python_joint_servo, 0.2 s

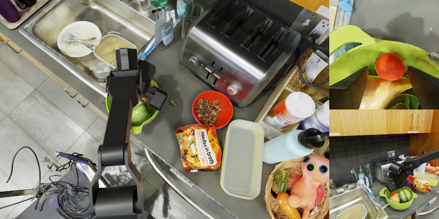R joints 41 115 88 -38 8 33, 376 299 81, 42 17 -89, 15 -98 -12, 53. Camera 173 35 742, 26 23 -94, 61 -79 -2
arm.servo_j([0.722, 2.008, 1.543, -0.658, 0.145, 0.568])
arm.gripper.move(0.053)

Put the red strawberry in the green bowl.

arm.servo_j([0.722, 2.002, 1.544, -0.667, 0.145, 0.568])
arm.gripper.move(0.055)
